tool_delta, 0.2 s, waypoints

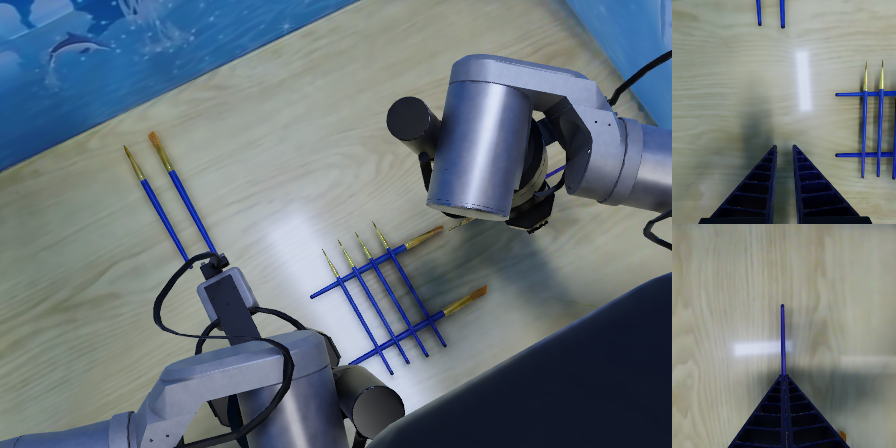R 204 823 296, 37 91 21, 50 0 -87, 4. L -67 799 100, -16 94 30, 88 -1 48, 18. Camera 874, 0 95 30, 100 0 0

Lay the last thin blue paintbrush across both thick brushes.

R481502487486502531496 L500500500498500499501
